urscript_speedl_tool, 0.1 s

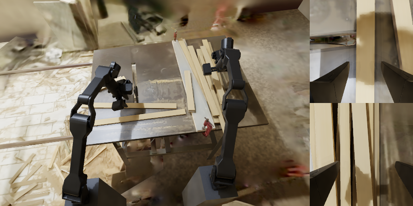R 335 808 729, 8 90 43, 99 -12 6, 86. L -177 862 566, 36 93 -6, -1 -6 -100, 48. Camera 900, -2 84 54, 100 2 0

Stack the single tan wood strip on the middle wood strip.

speedl(in_tool([0.000, 0.000, 0.000, 0.00, 0.00, 0.00]), a=5) # right
rq_move(0) # right
speedl(in_tool([-0.012, 0.000, 0.046, 0.00, 0.00, 0.00]), a=5) # left
rq_move(114) # left
